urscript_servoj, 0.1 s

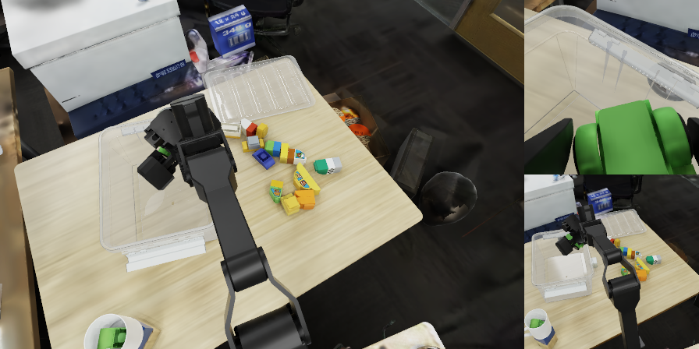R joints -1 118 98 -18 -22 -23, 576 57 194, 74 37 -57, 50 -86 9, 59. Camera 152 5 749, 44 -17 -88, -37 -93 0
servoj([-0.0136, 2.0591, 1.7102, -0.3087, -0.3879, -0.3981])
rq_move(79)

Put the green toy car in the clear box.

servoj([0.0809, 2.0811, 1.6767, -0.3363, -0.3642, -0.4793])
rq_move(98)
